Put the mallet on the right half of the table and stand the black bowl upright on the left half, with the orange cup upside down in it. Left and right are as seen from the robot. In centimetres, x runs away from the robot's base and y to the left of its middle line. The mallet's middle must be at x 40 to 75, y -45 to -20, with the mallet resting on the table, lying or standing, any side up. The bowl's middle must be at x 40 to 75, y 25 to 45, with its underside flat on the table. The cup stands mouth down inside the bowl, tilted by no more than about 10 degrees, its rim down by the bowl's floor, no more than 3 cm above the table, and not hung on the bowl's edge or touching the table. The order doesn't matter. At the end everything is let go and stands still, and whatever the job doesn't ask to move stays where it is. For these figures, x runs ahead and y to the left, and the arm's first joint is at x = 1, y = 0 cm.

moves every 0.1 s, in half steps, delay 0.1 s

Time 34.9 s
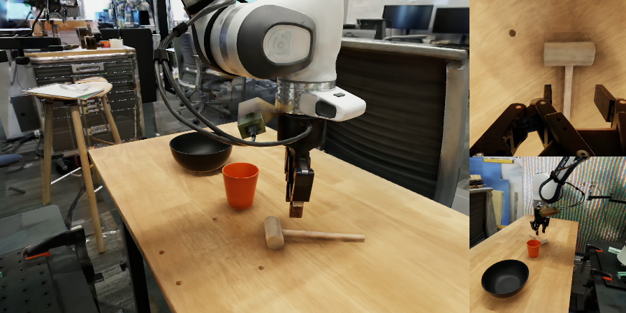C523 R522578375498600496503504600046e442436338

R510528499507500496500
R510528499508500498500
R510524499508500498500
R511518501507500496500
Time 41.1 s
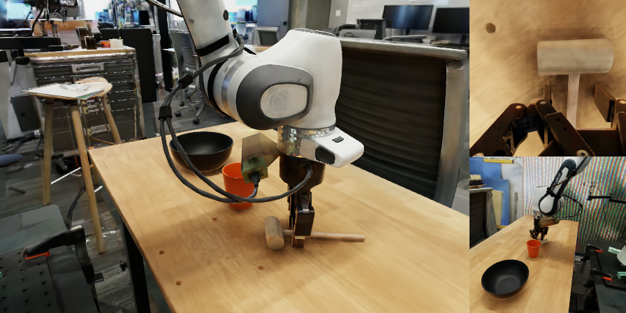C523 R524593376501600500504500600046e451444342

R495498497
R495500497
hold
hold
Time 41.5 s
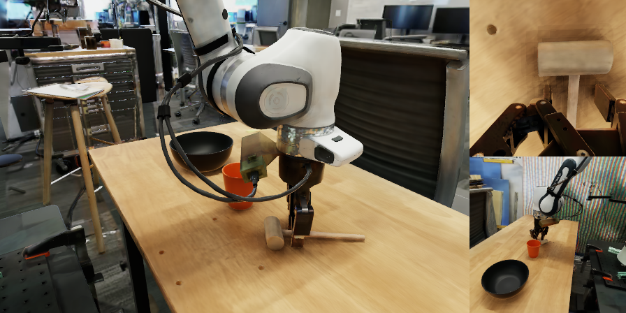C523 R524593375501600500504500600046e451443342

hold
hold
hold
R502500499498500501460
R502500499498500501460
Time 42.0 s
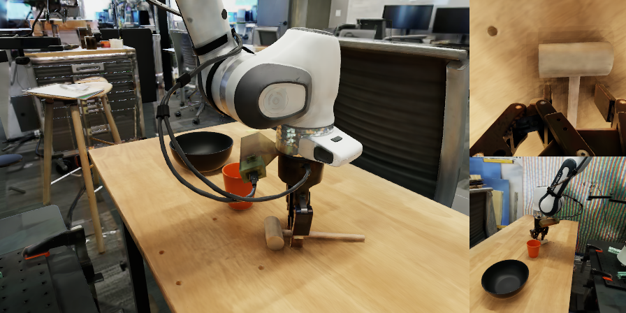C523 R523593375500600500504500600045e451443342

R502500499498500501460
R501500498498500501465
R501500498499500502474
R501502498499500502484
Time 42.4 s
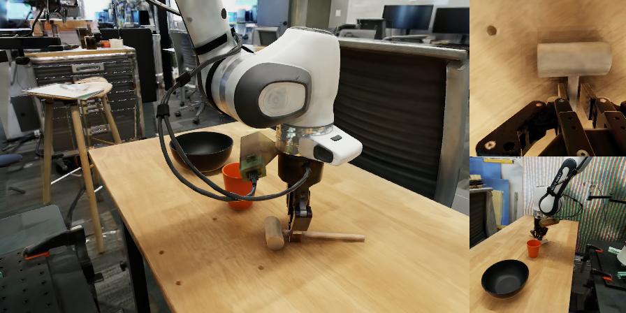C523 R523593376501600500504500600013e451443342

R501502498501500502490
R501502498501500502490
R501502498501500502490
hold
